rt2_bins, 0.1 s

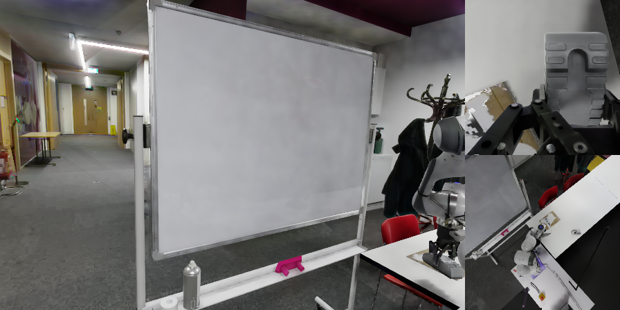R 273 -427 94, -1 0 -100, 42 91 0, 56. Camera -144 843 659, 86 -49 -15, -49 -87 4

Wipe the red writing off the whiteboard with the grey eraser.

0 128 128 124 128 128 128 209
